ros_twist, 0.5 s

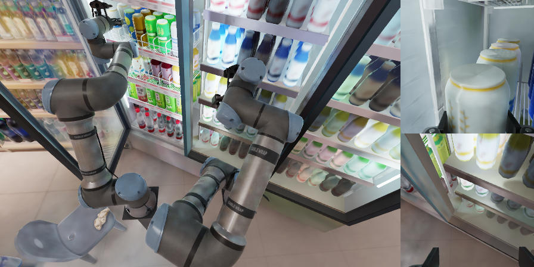R 263 -170 1104, 48 3 -88, 1 -100 -3, 88. L 864 411 1215, 97 -8 -24, -8 -100 0, 64. Camera -332 0 1666, 62 -6 -78, -5 -100 3

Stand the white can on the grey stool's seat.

right_twist: {linear: {x: 0.000, y: 0.000, z: 0.000}, angular: {x: 0.00, y: 0.00, z: 0.00}}
right_gripper: {position: 0.088}
left_twist: {linear: {x: 0.000, y: 0.000, z: 0.090}, angular: {x: 0.00, y: 0.01, z: 0.00}}
left_gripper: {position: 0.025}
